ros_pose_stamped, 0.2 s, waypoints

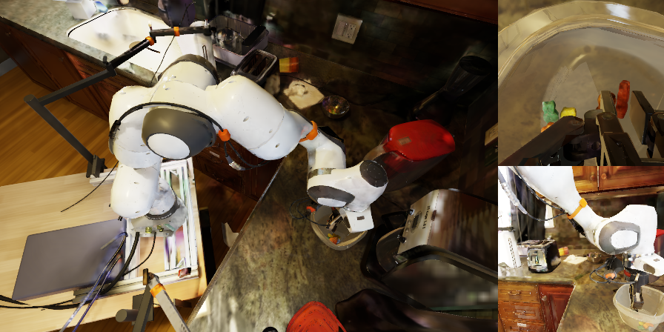R 568 -189 236, 0 1 -100, 74 68 1, 19. Camera 229 -403 1067, 11 51 -85, 98 -21 0
pose: {position: {x: 0.5685, y: -0.1887, z: 0.2361}, orientation: {x: 0.403, y: 0.915, z: 0.003, w: 0.001}}
gripper: {position: 0.0194}

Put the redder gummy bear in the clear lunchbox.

pose: {position: {x: 0.5696, y: -0.1892, z: 0.2387}, orientation: {x: 0.400, y: 0.916, z: 0.001, w: 0.002}}
gripper: {position: 0.0312}
